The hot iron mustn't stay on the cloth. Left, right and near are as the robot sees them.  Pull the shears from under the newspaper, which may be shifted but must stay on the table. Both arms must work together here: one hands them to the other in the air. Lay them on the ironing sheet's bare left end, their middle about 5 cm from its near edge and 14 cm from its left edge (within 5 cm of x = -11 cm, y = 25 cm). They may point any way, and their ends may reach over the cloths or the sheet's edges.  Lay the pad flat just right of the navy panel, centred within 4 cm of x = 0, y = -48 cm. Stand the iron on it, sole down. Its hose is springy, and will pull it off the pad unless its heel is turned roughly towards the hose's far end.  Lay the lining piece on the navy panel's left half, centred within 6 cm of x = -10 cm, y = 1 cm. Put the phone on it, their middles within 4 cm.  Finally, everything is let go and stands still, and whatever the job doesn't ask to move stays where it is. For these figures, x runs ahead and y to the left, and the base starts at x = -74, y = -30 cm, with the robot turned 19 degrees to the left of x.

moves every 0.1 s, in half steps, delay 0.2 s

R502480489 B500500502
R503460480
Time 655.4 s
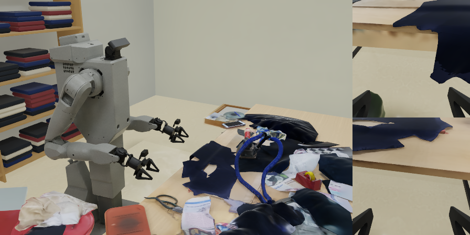C519 R471712634588536469466501406089e324700695 L516711748588536468465502406089e365701798 E500549

R509432458501502502500
R517412444501502504500
R520424434503504507500e555528438
R521442438504504509500e561526436
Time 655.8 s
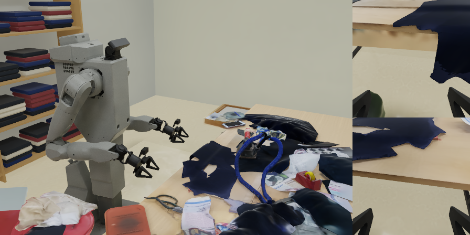C519 R471705628586539468465501406089e328702692 L516711748588536468465502406089e365701798 E500549

R519458437505504513500
R511476461504504509500
R514482458504504511500
R514494447509506518500
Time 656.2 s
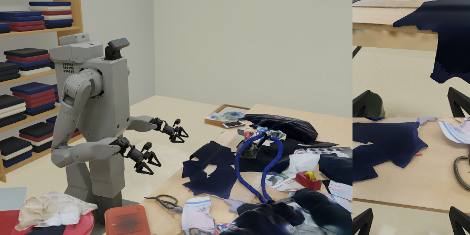C519 R475693615582546466462502408089e339707681 L516711748588536468465502406089e365701798 E500549

R518494429511508522500
R510490438505506518500e458442253
R510496421508508527493e475424235
R513500405513510534493e494404219
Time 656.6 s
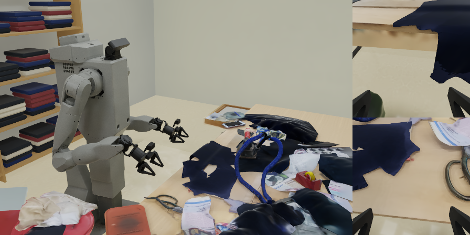C519 R477691609579551467459504409089e343707667 L516711748588536468465502406089e365701798 E500549

R517496384513514540500e512382204
R511496395510512537500e510382232
R512494382512514542500e525368237
R513492366514516546500e539354240
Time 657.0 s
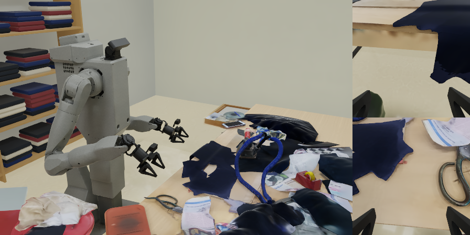C519 R479691604576557468457506410082e341702646 L516711748588536468465502406089e365701798 E500549

R513488351515518550500e552342246
R507486369513516544500e542346276
R507482362513518544494e549350299
R505480363512518542494e552356323
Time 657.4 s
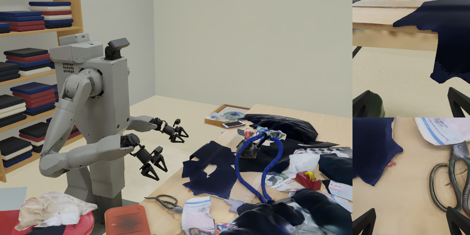C519 R482691595569566470454507412082e344692625 L516711748588536468465502406089e365701798 E500549

R503478368509516539500e548350336
R503476381507516534500e535342347
R501476397505514528500e528348367
R496480418504512522500e516366393
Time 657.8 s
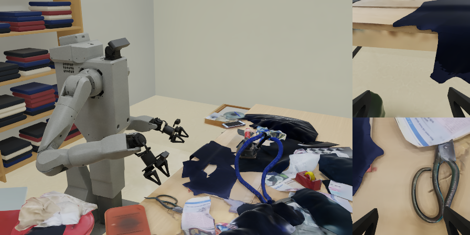C519 R485691584557577472449506414076e349678605 L516711748588536468465502406089e365701798 E500549

R493480427500510517500e511386417
R493480438499508513500e508406439
R496482450499506509500e509432458
R502484465498504505500
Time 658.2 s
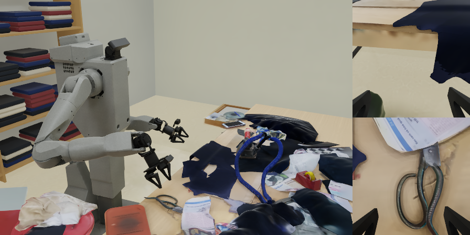C519 R485690575547584473445504416076e352662591 L516711748588536468465502406089e365701798 E500549

R502494478500502504500
R501506491502500506500e509464479
R500508496e504454477
R498492490
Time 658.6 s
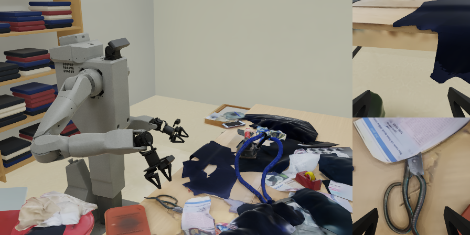C519 R486688569543585471443502418076e354653585 L516711748588536468465502406089e365701798 E500549

R501476480
R500494494
R496510501
R496510501
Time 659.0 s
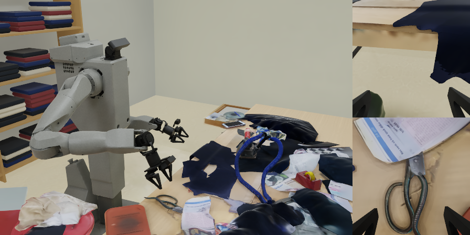C519 R486687568543586472443503418076e354648583 L516711748588536468465502406089e365701798 E500549

R497504499
hold
hold
hold
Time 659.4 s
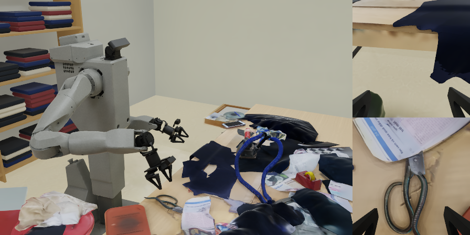C519 R486687568543586472443502418076e355648583 L516711748588536468465502406089e365701798 E500549

hold
R506518493
R514534486497502497500
R523556482498502494495e515506501
R530566484500502494495e519504499
R524546478496502495500
R531522469495504491500
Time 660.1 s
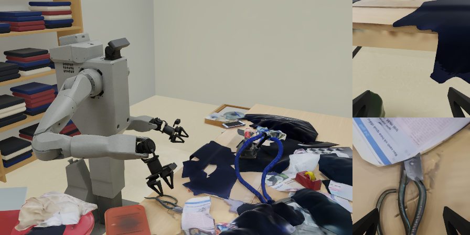C519 R488698566543585470443501418073e356650584 L516711748588536468465502406089e365701798 E500549

R532536477497502493500
R527542485e523512504 Le504500511
R521542498e520504501 Le504500511
R519524493
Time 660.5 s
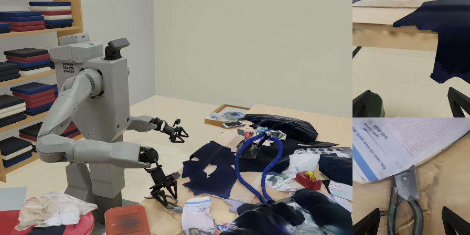C519 R493705559545582465441499419072e359653585 L516711748588536468465502406089e365701798 E500549

R500500500500500500500
R500500500500500500500
R505496513
R503500497
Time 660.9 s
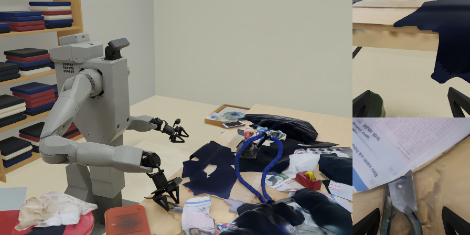C519 R494708558545582465440499420072e362655585 L516711748588536468465503406089e365701800 E500549

hold
hold
hold
hold
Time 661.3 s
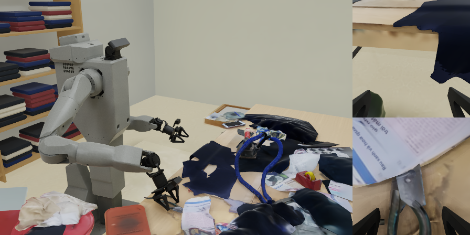C519 R494708559546582467441500419072e361655585 L516711748588536468465502406089e365701800 E500549

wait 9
R506504500
R510508498
R514508497501500497500
R512508504e509492495
R506514504e506490493
R504508499
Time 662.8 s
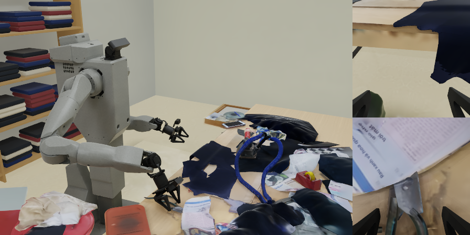C519 R496709558547582466441500419072e362655586 L516711748588536468465502406089e365701800 E500549

R502504493
R499504498502500499460
R500502500502500499460
R500502500500500500462
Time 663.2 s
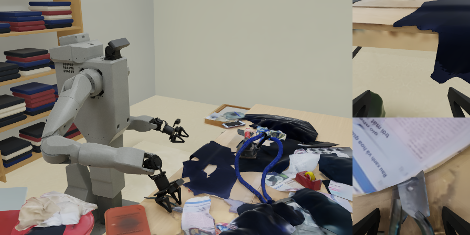C519 R497711559547582466441500419065e364654585 L516711748588536468465502406089e365701800 E500549

R500502500500502500473
R500500500502502499473
R499500498500500500473
hold
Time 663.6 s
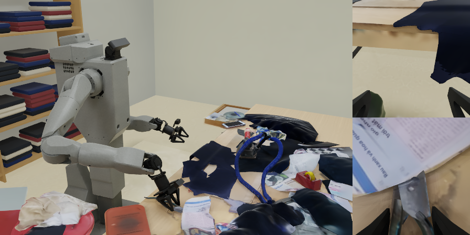C519 R497711559547582467442501419048e364654585 L516711748588536468465502406089e365701800 E500549

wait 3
R491486505505500507490
R483470511511500513490
R472446522518500523490 L505476496501506504500
R468422523519500527490 L508452493504512509500
R465426531514496518490e490430469 L514428486504516509500
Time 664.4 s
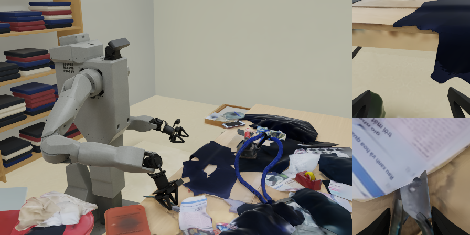C519 R493710560540587472440501420047e364652584 L516712748587537468465502406089e367701800 E500549

R460444535507494508490e468418467 L520418486505518507500
R443450531502494506490e452418471 L518422485505518509500
R461456511 L513446491504512505500
R466466511495498498490 L513456484503514503500
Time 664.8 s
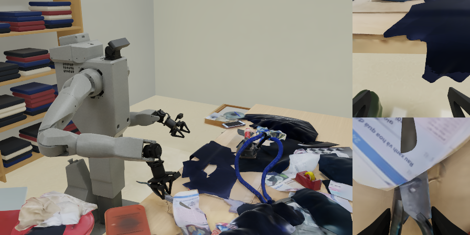C519 R485702570527595483443502418047e362643580 L517701745579546460454501411089e376703805 E500549

R455478528497496499490 L509464473504520505500
R441486548500492500490e446434489 L509462469507524506500e588500552
R451492529e460442492 L514464480504516500500e572496547
R461478528497492497490 L508478471504518500500
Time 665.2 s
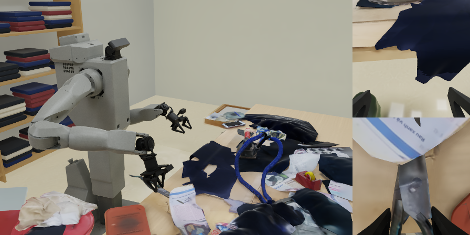C519 R476697574528594483445501417047e354634578 L519692741572551452445501417089e388704810 E500549

R474462538496486491490 L506486459507524502500
R466472550500482494490 L503488452507528502500e606464592
R489486549500472496490 L513484450511534500493e632452597
R516492547500464494490 L514484437513542499493e650446584
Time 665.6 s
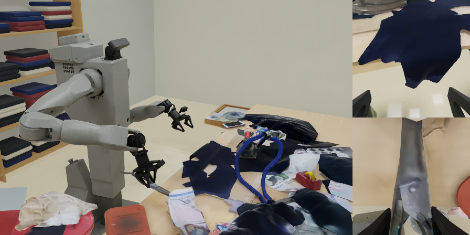C519 R468694583531594486451503413047e346624577 L519688733564552443433500426089e402703820 E500549

R537490552502460493490 L515482421513548499494e666440569
R547486555501460491490 L516478419513550499500e674432555
R549484556502460489490 L520476419515550499500e677426541
R550482551502460489490 L519476416515552499500e677420526
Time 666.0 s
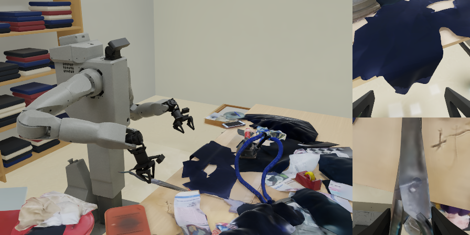C519 R469694592535593494474504404047e345623577 L519687723549556434419503442081e422696831 E500549

R547484550501460491490 L519476411515554499494e680412512
R549484550501460491490 L519474405515558501494e688404498
R551482549502462489490 L521472400515562501494e692398481
R557474553503456486490 L522470391517568500500e698392464
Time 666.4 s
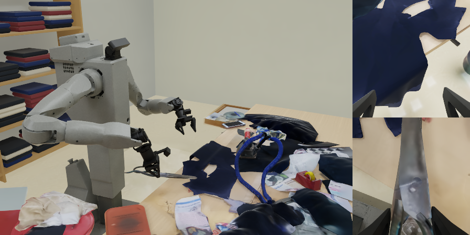C519 R477693602540591506502506400047e350628577 L520685711534560427408505461076e442688835 E500549

R563466551501454485490 L524470384518572502500e704384445
R560470550501458487490e554506496 L525468375520578501500e709378426
R552480553502460489490e554502496 L526466368522584500495e712372405
R556476556502456489490 L528466361523590500495e715366385
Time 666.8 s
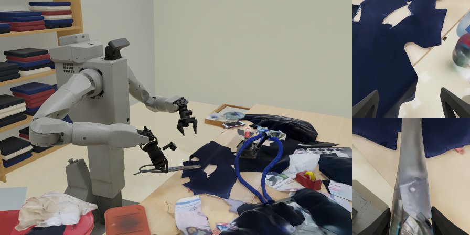C519 R486692612542589520531506405047e358631576 L519684701519562424402505479072e457681832 E500549

R564468555501456485490 L529462354525594499494e716360361
R566464554502458484490 L531460347528600500500e714356338
R536478533503476490490 L530462366525590499500e690366354
R532482533502478493490 L528460363527592498500e685364336
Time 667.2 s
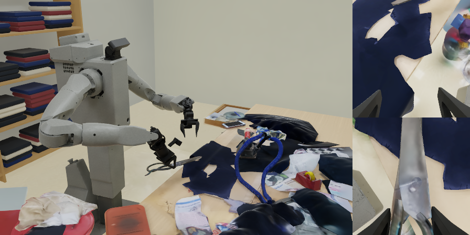C519 R494691621539586533557505418047e367632576 L520683691504564424400504498064e470675826 E500549

R534484538503472492490e545492500 L530460366527592498500e675362327
R531482531502476493490e541490501 L530462379526584496500e657370334
R538474531503478490490 L529462392526576494500e637380344
R534472528503480490490 L527464408524568495500e617390360
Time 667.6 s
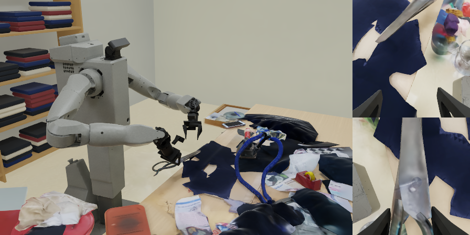C519 R498691628534585540571505429047e375633577 L520682680488566426402502518063e482669816 E500549

R526484529502482493490 L525466422521558494500e598402376
R518490523500486496490 L523468437517546494500e577418395
R516488519501488497490 L522470451513536495500e558434417
R513486512501492497490 L517474468509522495500e537456445
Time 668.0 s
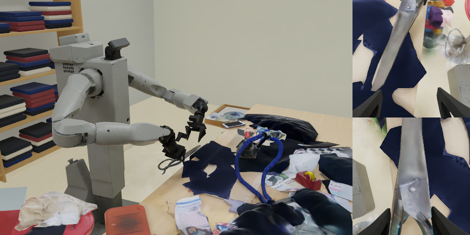C519 R503689632533583545579502439047e381633577 L521680671472571435408500540063e493661804 E500549

R513486512502492495490 L514478480502508495500e517478472
R512486515502490495490 L500490494
R514488518501490497490
R515488518501490497490
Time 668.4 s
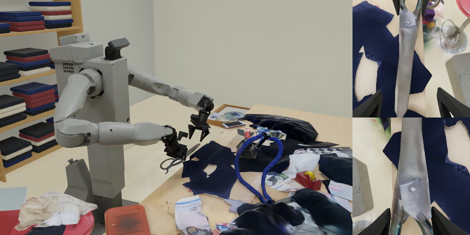C519 R504688634531583547583501444047e384633578 L524676665466574442414501551063e499653795 E500549

R512486515500494496490
R507488508
R503490503
R503492503
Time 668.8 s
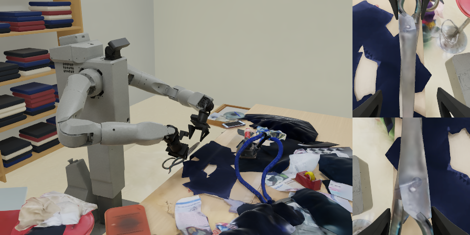C519 R506688636529582549585501448047e386633578 L524676665466574442414501551063e499653795 E500549

R503492503
R503490503
R503492503
R501494502
R501496502
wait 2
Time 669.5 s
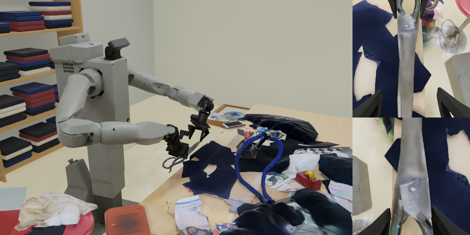C519 R506687636530582548585500448047e386633578 L524676665466574443414501551063e499654795 E500549

hold
L493514488501500502495
L486530475501500502495
L484536470500500500495
L480534469
L482524477
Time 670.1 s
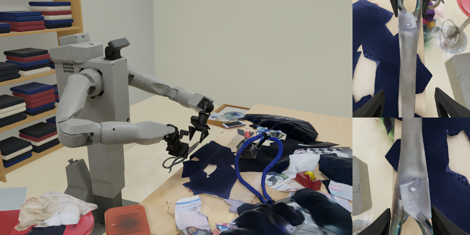C519 R506687636530582549585500448047e386633578 L523679664466575443414500551058e499655794 E500549

L492516484
L495512487
L495512487
L494512485
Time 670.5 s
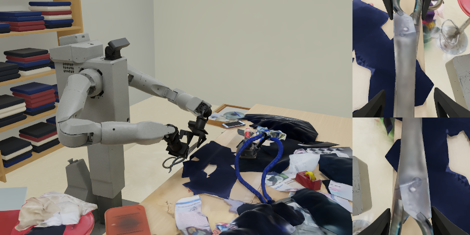C519 R506687636530582549585500448047e386633578 L520684660466575443414500551056e498657791 E500549

L492514486
L493514488
L493512488
L496506491500500500460
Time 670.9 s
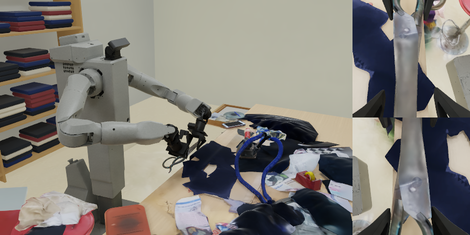C519 R506687636530582549585500448047e386633578 L519686658466575443414500551056e497658789 E500549

L497502493500500500460
L499500496500500500460
L495500498501502502476
L495500498501502502476
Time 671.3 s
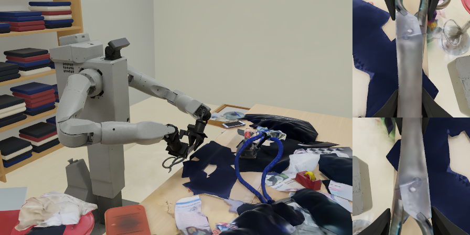C519 R506687637529582549585500448047e386633578 L519687657467575442414501551025e497659788 E500549

L496500500501502502476
L496500500
L496500500
L496502500
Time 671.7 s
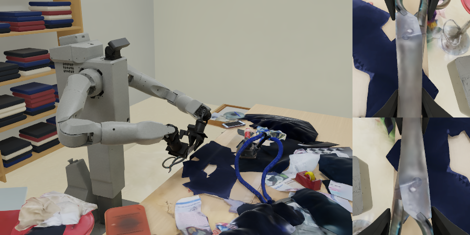C519 R506687637529582549585500448047e386633578 L519687657466575443414501551025e497659788 E500549

hold
hold
R501500497500500500524
R501500497500500500524
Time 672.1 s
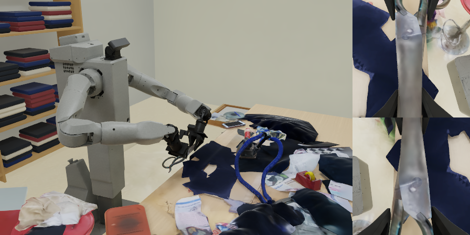C519 R506687637529582549585500448047e386633578 L519687657466575443414500551025e497659788 E500549

R500500500500500500521
R493508503501498504505 L505490496
R492512501 L509484495
R494510500 L507486495
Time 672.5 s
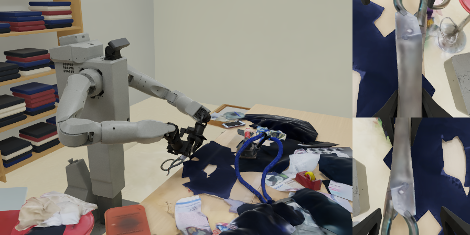C519 R508685636532581549585498448069e386633578 L518691658464576445415498552025e497659788 E500549

R496506500 L503492497
R489482487
R482460475
R469456458494502496500
